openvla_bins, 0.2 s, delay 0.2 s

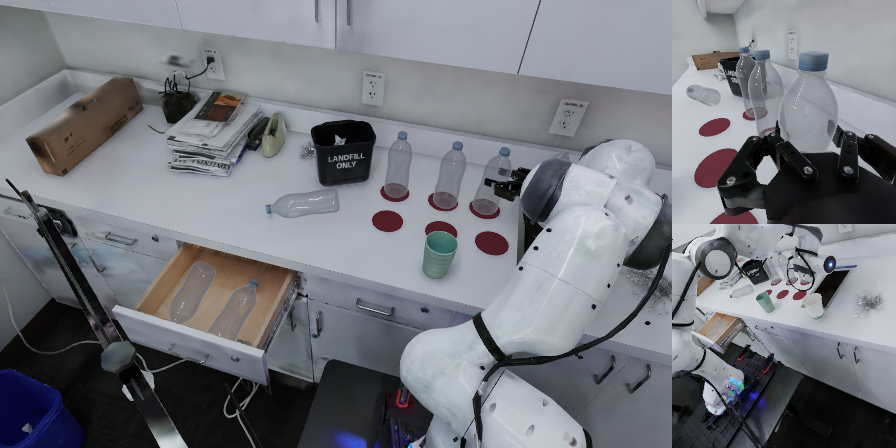R 450 -136 1234, -67 -36 65, 73 -47 50, 69. Camera 893, 0 -71 -70

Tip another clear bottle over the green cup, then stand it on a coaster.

128 128 128 128 128 128 86
